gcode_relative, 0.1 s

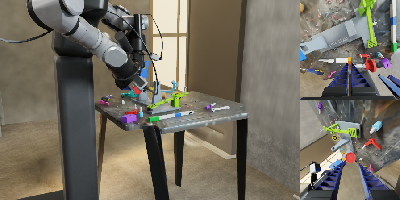R 184 -81 131, 57 59 -57, -73 4 -68, 49. L 239 19 118, 7 -4 -100, -15 -99 3, 9. Camera -218 -1180 325, 39 90 -22, 92 -40 0

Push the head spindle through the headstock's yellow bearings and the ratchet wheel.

T1 G91 G1 X0.8 Y1.3 Z1.4 A0.4 B-0.1 C-0.3 S49.6
T2 G91 G1 X0.0 Y0.0 Z0.0 A0.0 B0.0 C0.0 S0.0
